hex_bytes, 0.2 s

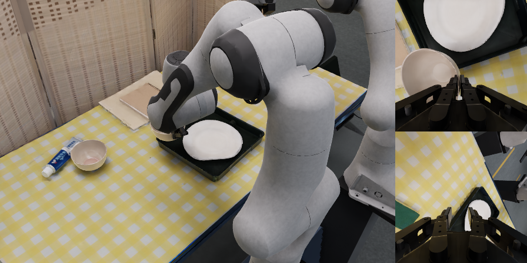R 202 792 1287, 4 82 -58, 5 -58 -82, 30. L -70 875 929, -8 98 19, 44 21 -88, 4. Camera 1008, 0 68 73, 100 0 0

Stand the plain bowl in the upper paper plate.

800800800800800800A36A6D81F81780B8609C0FFF
